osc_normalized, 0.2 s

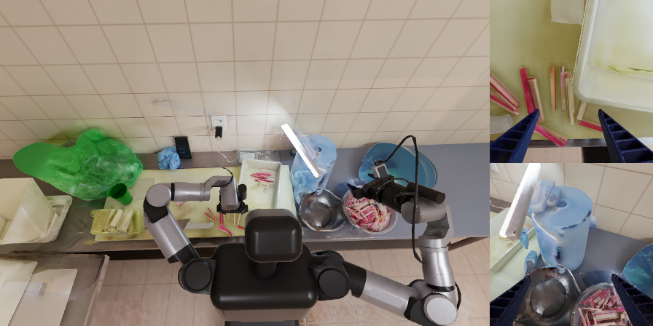R 341 -413 328, 76 31 -58, 38 -92 0, 103. L 316 111 77, 13 0 -99, -3 -100 0, 76. Camera -128 36 1230, 53 1 -85, -3 -100 -3

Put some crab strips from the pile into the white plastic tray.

[0.000, 0.000, 0.000, 0.000, 0.000, 0.000, -1.00, -0.005, -0.003, -0.021, 0.000, 0.000, 0.000, -0.45]
